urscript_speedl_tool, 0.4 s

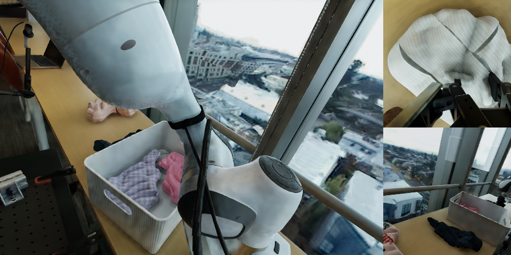R 167 503 214, 0 100 3, -27 -3 96, 38. Camera 552, 11 49 87, 98 -22 0

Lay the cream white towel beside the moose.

speedl(in_tool([0.001, 0.001, 0.015, 0.00, -0.01, 0.00]), a=5)
rq_move(102)
